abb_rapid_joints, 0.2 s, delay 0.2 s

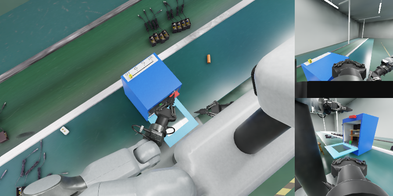R joints -117 51 25 99 12 36 -30, 161 -124 61, 51 80 -30, 84 -54 1, 0. L joints -19 -28 113 -139 -42 -16 -35, 259 -26 289, 49 -83 -26, -86 -51 1, 0. Camera 89 247 1242, 22 -18 -96, -58 -81 1
T_ROB_R: MoveAbsJ [-117.1,50.6,24.7,99.4,11.9,36.1,-30.2], vmax, fine, tool0;
T_ROB_R: g_MoveTo 0.0;
T_ROB_L: MoveAbsJ [-19.4,-28.1,113.3,-138.7,-41.7,-15.8,-34.6], vmax, fine, tool0;
T_ROB_L: g_MoveTo 0.0;

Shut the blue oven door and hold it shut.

T_ROB_R: MoveAbsJ [-113.8,54.1,21.8,95.0,8.8,37.0,-30.2], vmax, fine, tool0;
